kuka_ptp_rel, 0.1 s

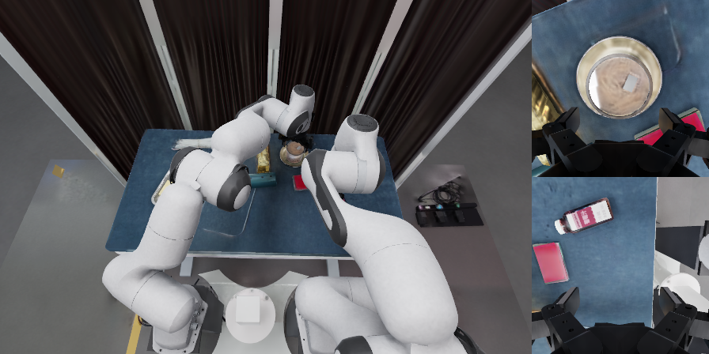R joints 1 -40 0 -154 1 112 46, 326 -243 295, -3 1 -100, -100 1 3, 85. L joints -28 48 -5 -73 4 121 -60, 635 -149 103, 0 0 -100, -33 -94 0, 85. Camera -98 -41 1116, 50 1 -87, 4 -100 1

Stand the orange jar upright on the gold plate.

L: PTP_REL {A1 -0.02, A2 -2.28, A3 -0.02, A4 -0.75, A5 -0.23, A6 -1.49, A7 0.01}
L: GRIP(85.0)
